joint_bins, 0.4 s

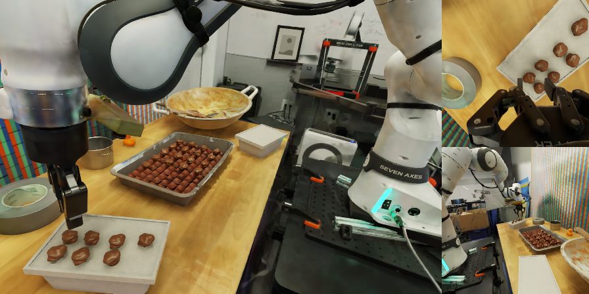R joints 24 41 22 -91 -20 130 -14, 523 475 119, 4 1 -100, -93 38 -3, 38. Camera 194 665 417, 34 -83 -44, -90 -42 11

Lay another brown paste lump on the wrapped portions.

128 128 128 128 128 128 129 115
